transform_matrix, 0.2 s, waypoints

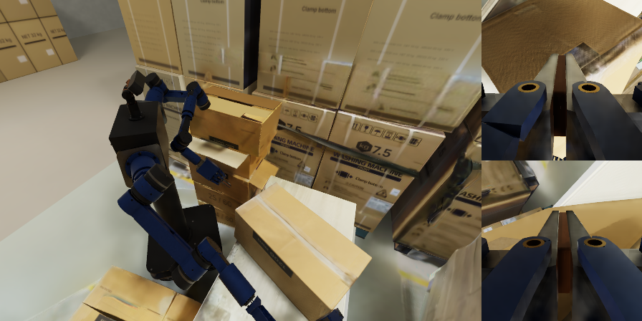R 594 -815 201, 66 24 -71, -72 -7 -69, 0. L 319 -184 295, 67 -32 -68, 75 25 62, 0. Camera 195 -957 1150, 18 73 -66, 97 -24 0
right matrix: 0.217 -0.723 0.656 0.594 -0.968 -0.071 0.242 -0.815 -0.128 -0.687 -0.715 0.201; gripper: 0.000
left matrix: 0.024 0.745 0.666 0.319 0.914 0.253 -0.317 -0.184 -0.405 0.617 -0.675 0.295; gripper: 0.000

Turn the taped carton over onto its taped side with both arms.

right matrix: 0.238 -0.729 0.642 0.587 -0.958 -0.069 0.277 -0.803 -0.158 -0.681 -0.715 0.200
left matrix: 0.023 0.737 0.675 0.323 0.917 0.253 -0.308 -0.183 -0.397 0.627 -0.670 0.297
